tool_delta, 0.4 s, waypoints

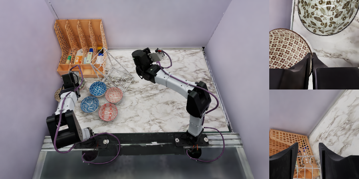R 41 680 635, 17 26 95, 56 77 -31, 43. L -404 854 461, -37 74 56, 93 32 20, 5. Camera 941, 0 87 50, 100 0 0

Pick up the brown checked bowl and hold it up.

R500500500500500500498 L544591423531540536495
